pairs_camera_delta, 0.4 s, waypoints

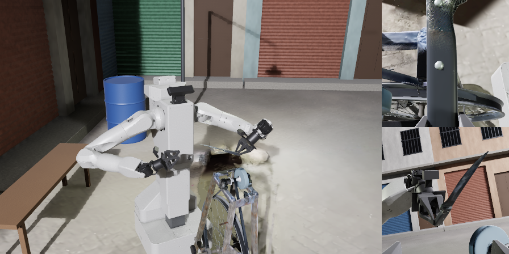R -74 156 1865, 87 -44 -23, 2 49 -87, 60. L 264 146 1895, -72 69 -1, -36 -36 86, 20. Base. Head 0 41. Camera 1840, 0 -94 -34

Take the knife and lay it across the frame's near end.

R: position x=+0 y=+0 z=+0 grip=-1 | L: position x=+21 y=+25 z=+9 rotation rx=+4.5 ry=+6.4 rz=-14.6 grip=-20 | base forward=+0 left=+0 turn_left=+0.0 | head pan=+0.0 tilt=-0.1
